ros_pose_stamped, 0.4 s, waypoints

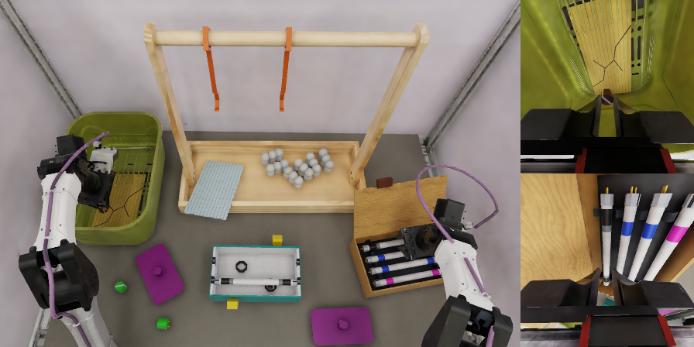R 357 -400 80, 36 -11 -93, -93 -18 -34, 25. L 446 434 118, 28 0 -96, -18 -98 -5, 23. Camera 4 -2 1050, 50 0 -86, 1 -100 1
right_pose: {position: {x: 0.3573, y: -0.4003, z: 0.0804}, orientation: {x: -0.747, y: 0.638, z: -0.174, w: 0.077}}
right_gripper: {position: 0.0251}
left_pose: {position: {x: 0.4465, y: 0.4337, z: 0.1178}, orientation: {x: -0.985, y: 0.093, z: -0.142, w: 0.012}}
left_gripper: {position: 0.0233}

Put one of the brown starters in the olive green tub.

right_gripper: {position: 0.0249}
left_pose: {position: {x: 0.4520, y: 0.4246, z: 0.0876}, orientation: {x: -0.986, y: 0.092, z: -0.142, w: -0.006}}
left_gripper: {position: 0.0000}
